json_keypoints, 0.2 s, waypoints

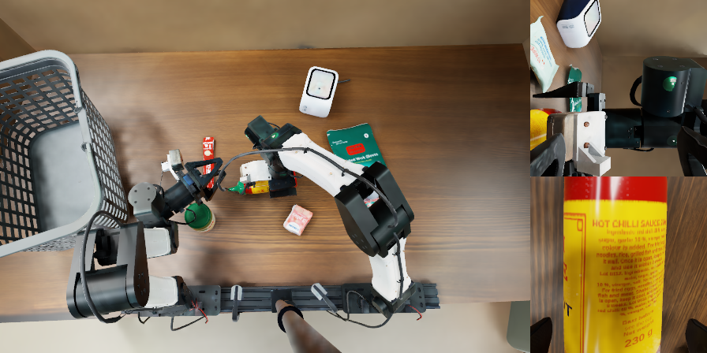R 310 -1 38, 0 1 -100, 99 16 0, 89. L 301 145 159, 62 -78 -6, 3 -5 100, 71. Camera 37 37 912, 31 0 -95, -1 -100 0
{"right": {"points": [310.2, -1.2, 158.4, 255.9, -9.4, 38.5, 363.9, 8.3, 38.3]}, "left": {"points": [227.3, 239.3, 165.4, 303.0, 143.1, 204.1, 299.9, 147.3, 113.1]}}

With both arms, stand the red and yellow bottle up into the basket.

{"right": {"points": [308.3, -8.7, 150.2, 257.1, -16.0, 31.3, 354.5, -1.8, 29.2]}, "left": {"points": [227.2, 239.2, 165.3, 303.0, 143.0, 204.5, 299.9, 147.4, 112.4]}}
